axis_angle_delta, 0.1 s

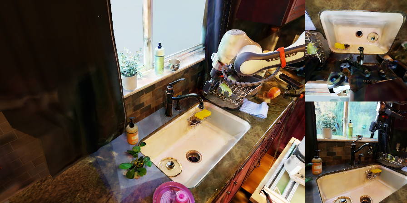R 495 206 309, 19 0 -98, -5 100 -2, 90. Camera 35 1016 880, 61 -53 -58, -66 -76 0

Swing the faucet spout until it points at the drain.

position: -0.9 0.3 0.1; rotation: 0.54 0.58 -0.61 1.5
